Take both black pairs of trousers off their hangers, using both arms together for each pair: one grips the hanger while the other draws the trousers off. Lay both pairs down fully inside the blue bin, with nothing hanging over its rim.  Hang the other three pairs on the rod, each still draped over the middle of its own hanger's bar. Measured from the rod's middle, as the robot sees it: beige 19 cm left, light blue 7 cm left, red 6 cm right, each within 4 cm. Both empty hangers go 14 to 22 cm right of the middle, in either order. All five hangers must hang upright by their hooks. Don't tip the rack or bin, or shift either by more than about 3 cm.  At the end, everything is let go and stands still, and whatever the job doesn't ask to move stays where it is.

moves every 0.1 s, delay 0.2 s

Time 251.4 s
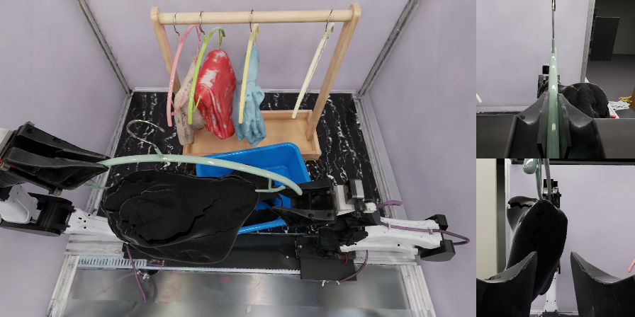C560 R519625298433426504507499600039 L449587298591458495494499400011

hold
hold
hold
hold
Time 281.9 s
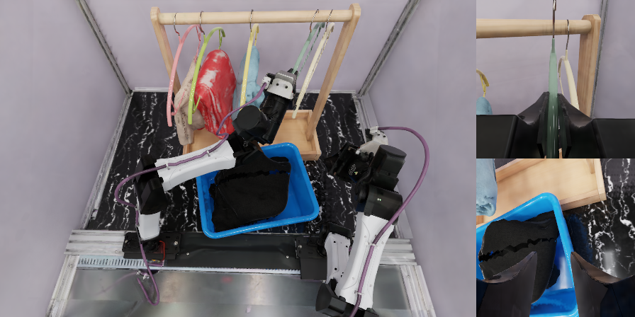C560 R570674347484549586590542493039 L537619383541455579589502455011

R504499500
R502499500
hold
hold
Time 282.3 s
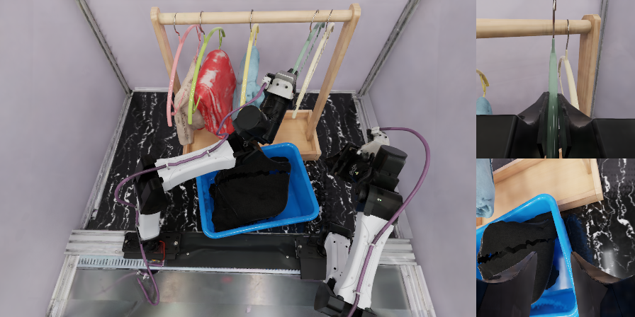C560 R572674347485549586590542491039 L537619383541455579589502455011

hold
L502500504499500499490
L506500508498501499490
L508500514
L511504519497501501490
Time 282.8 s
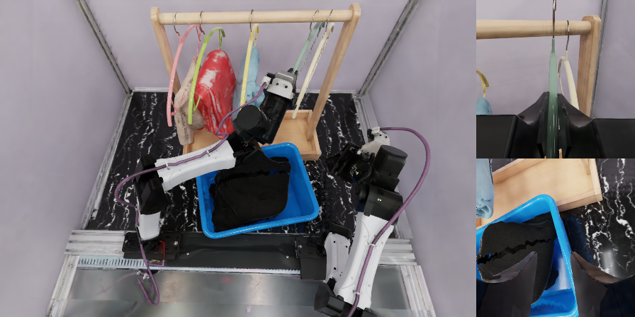C560 R572674347486549586590542491039 L537617383541454579589500455011

L512508521498501502490
L513510521498501503490
L512512517499502503490
L511513515499502503490
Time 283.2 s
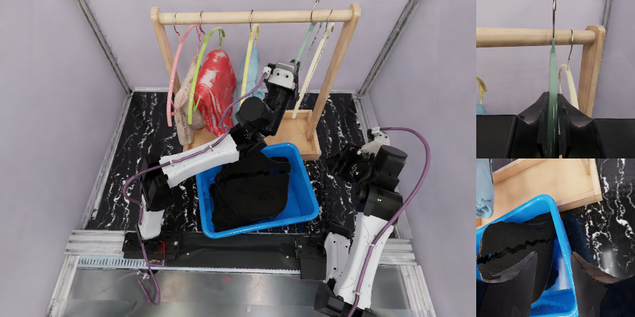C560 R572674347486549586590542491039 L538615388539454580589498455011

L510514513
L509514512
L507517514499500502490
L506519516
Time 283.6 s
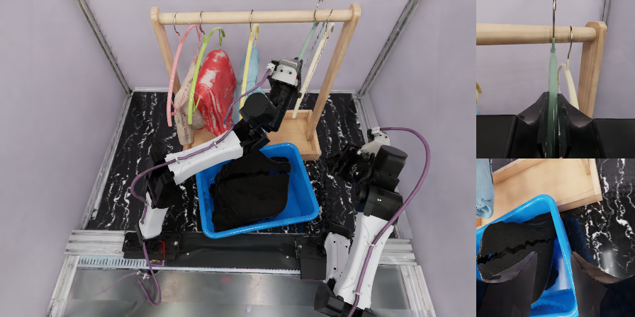C560 R572674347486549586590542491039 L541616391540454579589498454011

L503522516
L500523516499497500490
L498523512499497500490
L497524509499497501490
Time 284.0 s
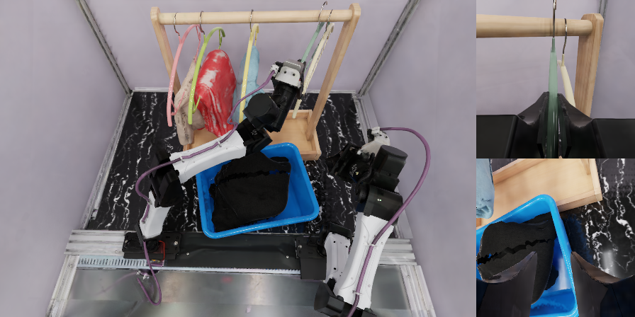C560 R572674347486549586590542491039 L544620393542455578588499452011

L496523508498497501490
L497520507498498502490
L498515505
L498512504
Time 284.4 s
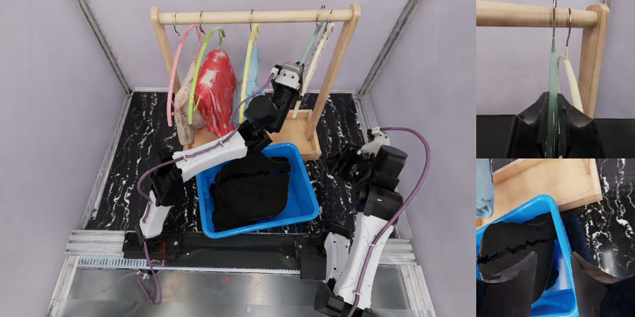C560 R572674347486549586590542491039 L544623395541455579588499453011

L498512503499499501529
L498512503499499501529
L499510503499499501526
L499507502
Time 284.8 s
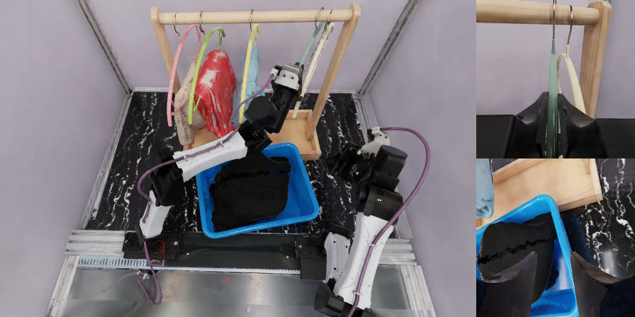C560 R572674347486549586590542491039 L543625395541455579589499454036

L499503501
L499503500
L499502500
L497494496498499502500
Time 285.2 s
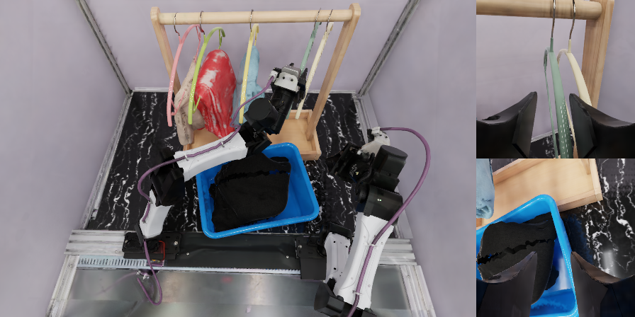C560 R572674347486549586590542491039 L543626396541455579589500454039

L494486492498498503500
L487472480498498502500
L480456466500498501500
L461447453501497499500
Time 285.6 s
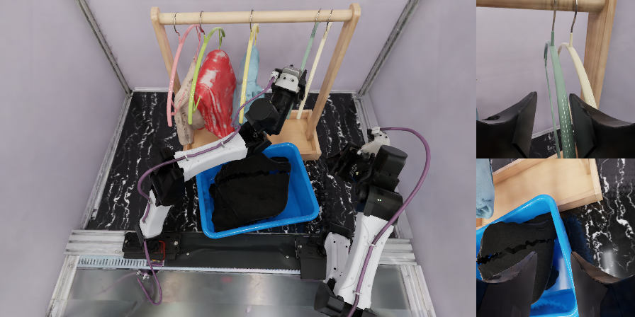C560 R572674347486549586590542491039 L543628397541459582590501456039

L447448443501496499500
L434466450499494501500
L427482462498493504500
L425497476496491507500
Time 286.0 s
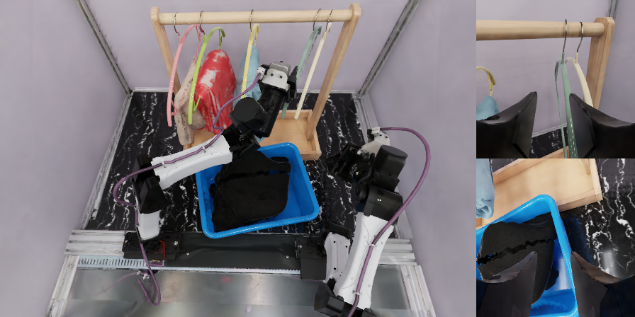C560 R572674347486549586590542491039 L528613383537457582591497458039

L428507483495491509500
L428510490494491509500
L427512495494491510500
L429512500494492509500
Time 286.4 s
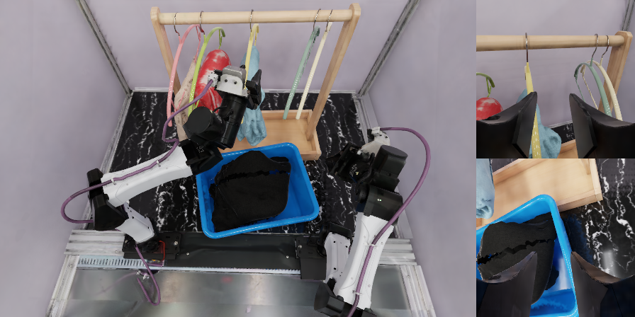C560 R572674347486549586590542491039 L505609376532459585593497464039

L433512502494494507500
L447514510495496506500
L462517517496498505500
L484520522496499506500
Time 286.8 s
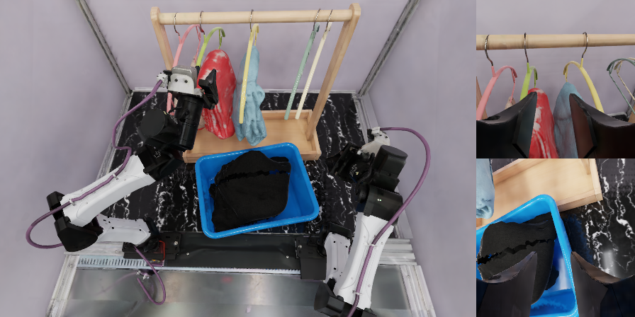C560 R572674347486549586590542491039 L478608375521462590597498476039

L499524525495500507500
L510520518496503506500
L513516512496504505500
L513512507497504504500
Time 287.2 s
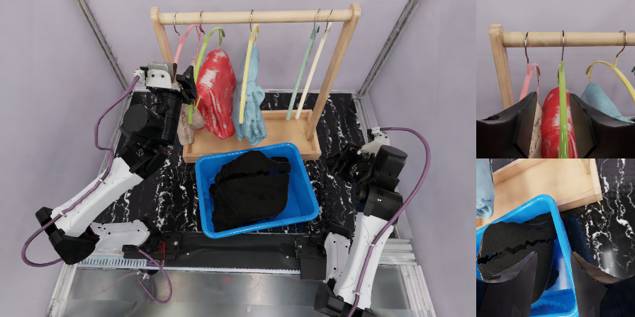C560 R572674347486549586590542491039 L466611381515463592599499483039

L512509505498503503500
L511508505498503503500
L511508505498503503500
L510508504498503503500
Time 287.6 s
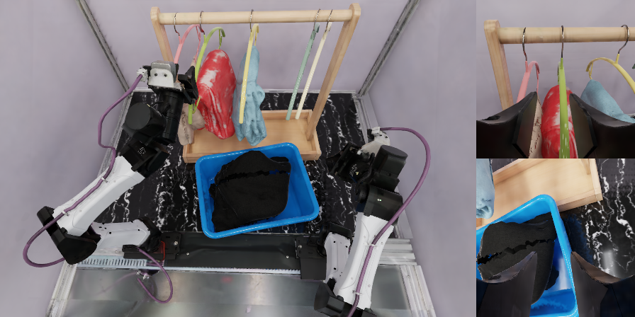C560 R572674347486549586590542491039 L467612382517464592598500482039

L507506503498502503500
L503502501
hold
L500498499
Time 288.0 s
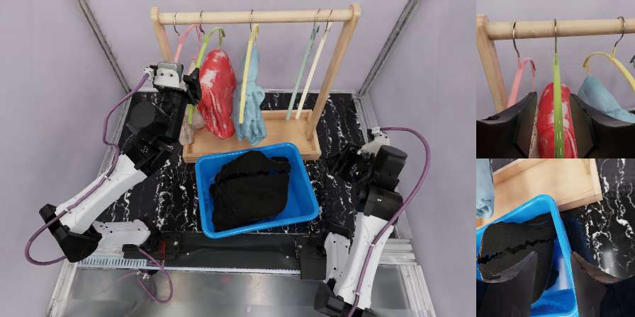C560 R572674347486549586590542491039 L470615383520467592598502479039

L499496499
L499496499
L499496499
L499496499
L499496499
L499496499
L498496499
L498496499
L498496499
L498496499
L499497499
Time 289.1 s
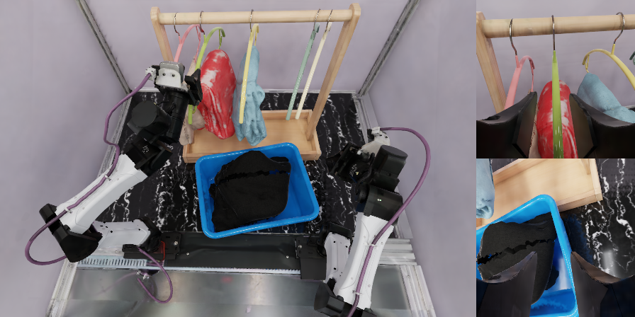C560 R572674347486549586590542491039 L470615383521467592598503479039

hold
hold
hold
hold
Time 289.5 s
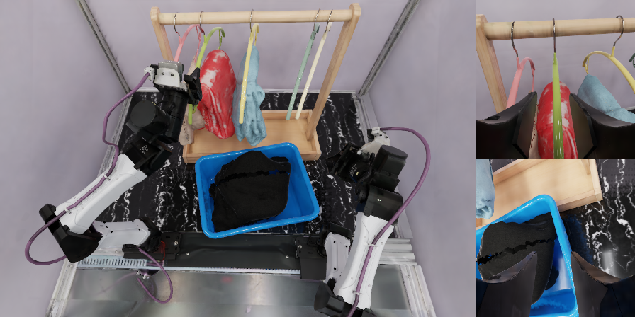C560 R572674347486549586590542491039 L470614383520467592598502479039

L501502504501500499500
L503504507503500498500
L505510513503500498500
L507518517
L507528520
L509532521
L508530517499502501500
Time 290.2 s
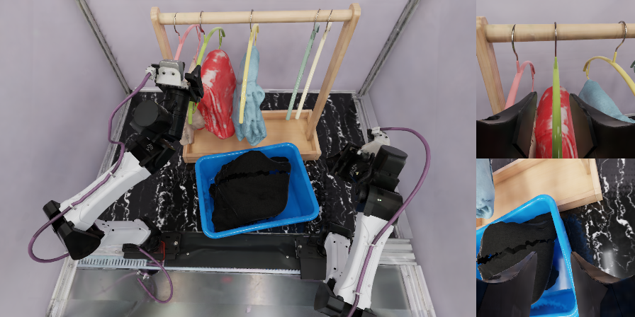C560 R572674347486549586590542491039 L470615386518464591598500481039

L506526514
L504521510499502501500
L504520508
L504517506
